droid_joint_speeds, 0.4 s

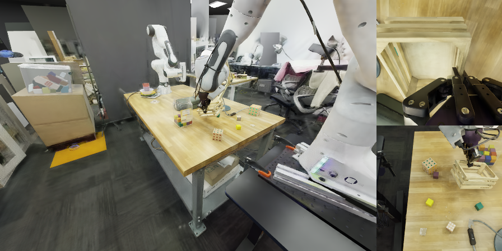R joints 20 32 -18 -119 -11 156 3, 615 -3 105, 12 -23 -96, -18 95 -25, 6. Camera 14 572 461, 71 -51 -49, -59 -81 -3

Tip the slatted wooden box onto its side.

[0.07, 0.06, 0.00, 0.23, -0.22, -0.60, -0.32, 1.00]
